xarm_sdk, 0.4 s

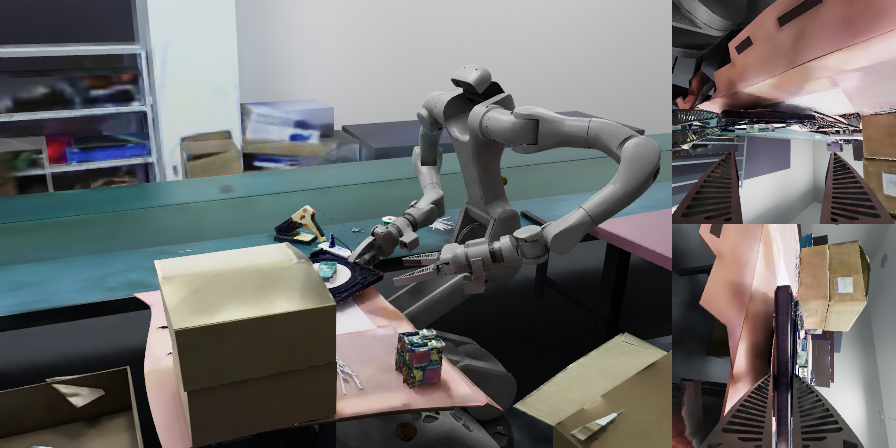R 354 -18 49, 88 39 -25, 23 10 97, 23. L 314 230 123, 77 -56 -32, 58 81 -2, 119. Camera 1006 1629 822, -32 -88 -34, -94 34 0
right.set_servo_cartesian([353.6, -17.8, 49.0, 104.3, -0.1, 114.0])
right.set_gripper_position(160)
left.set_servo_cartesian([314.4, 230.0, 122.9, -177.1, 71.5, 147.1])
left.set_gripper_position(842)

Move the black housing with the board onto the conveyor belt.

right.set_servo_cartesian([355.5, -35.4, 100.5, 93.3, -0.1, 112.7])
right.set_gripper_position(0)
left.set_servo_cartesian([314.5, 230.1, 123.0, -177.1, 71.5, 147.0])
left.set_gripper_position(848)
